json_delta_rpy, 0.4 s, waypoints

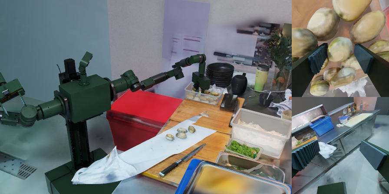R 262 -470 326, 92 -1 -38, -13 -95 -28, 86. L 413 717 60, 0 0 -100, -97 24 0, 53. Base. Head 48 29. Camera 1639 -790 1067, -68 56 -47, 64 77 0

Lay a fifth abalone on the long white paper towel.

{"right": {"position": {"x": 0.1, "y": 0.1, "z": -0.1}, "rotation": {"roll": -0.1, "pitch": -0.1, "yaw": 0.0}}, "left": {"rotation": {"roll": 0.0, "pitch": 0.0, "yaw": 0.1}, "grip": 0.36}}
